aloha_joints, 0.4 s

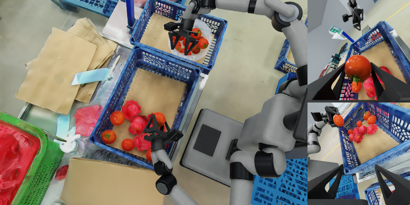R joints -91 50 -85 -67 73 30 -81, 462 -172 453, -9 81 -58, 79 -30 -54, 84. L joints 44 99 63 -127 55 -27 -40, 423 153 460, 37 -90 -23, -71 -11 -70, 62. Camera 366 327 1448, 10 -23 -97, -92 -40 0
[0.769, 1.730, 1.101, -2.214, 0.960, -0.475, -0.704, 0.69, -1.590, 0.868, -1.480, -1.177, 1.273, 0.530, -1.408, 0.94]

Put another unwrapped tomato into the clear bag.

[0.765, 1.722, 1.109, -2.223, 0.964, -0.462, -0.698, 0.66, -1.430, 0.683, -1.325, -1.139, 1.484, 0.512, -1.494, 0.95]
